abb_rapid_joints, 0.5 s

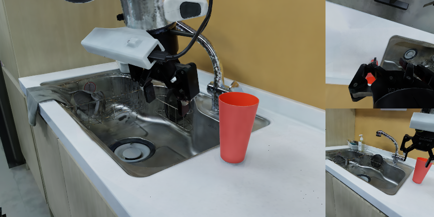R joints 1 -12 -20 -139 7 140 -34, 494 -143 450, 24 8 -97, -18 98 3, 81. Camera 183 -538 663, 56 73 -40, 79 -61 0
MoveAbsJ [1.4,-12.1,-20.1,-139.0,6.9,140.1,-34.4], vmax, fine, tool0;
g_MoveTo 81.2;

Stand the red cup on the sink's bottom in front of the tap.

MoveAbsJ [2.8,2.7,-16.9,-117.6,1.8,128.4,-20.9], vmax, fine, tool0;
g_MoveTo 64.0;
